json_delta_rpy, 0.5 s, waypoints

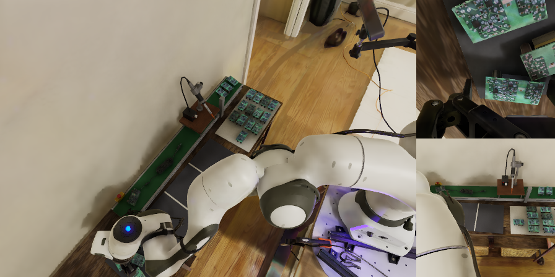R 616 538 19, 20 30 -93, -95 31 -10, 88. Camera 311 430 993, 27 -43 -86, -85 -53 0

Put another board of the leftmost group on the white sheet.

{"arm": {"position": {"x": -1.4, "y": 0.4, "z": 2.4}, "rotation": {"roll": -0.1, "pitch": 0.3, "yaw": 0.1}}}
